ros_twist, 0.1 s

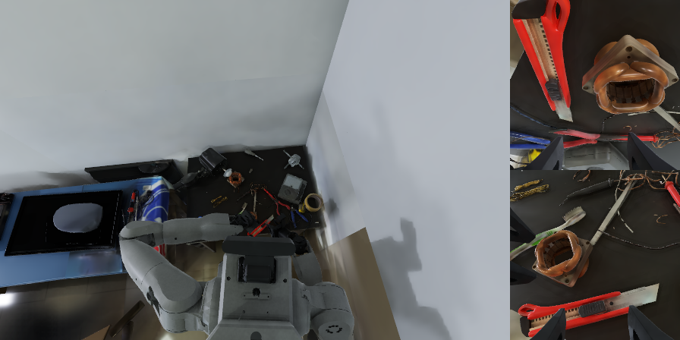R 338 -86 99, 58 57 -58, 52 -81 -27, 43. L 353 10 94, 28 -31 -91, 73 68 -1, 44. Camera 78 16 1362, 41 -1 -91, 2 -100 2

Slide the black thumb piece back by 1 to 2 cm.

right_twist: {linear: {x: -0.001, y: 0.005, z: 0.001}, angular: {x: 0.00, y: 0.00, z: 0.00}}
right_gripper: {position: 0.045}
left_twist: {linear: {x: 0.298, y: 0.096, z: -0.042}, angular: {x: 0.24, y: 0.21, z: 0.05}}
left_gripper: {position: 0.034}
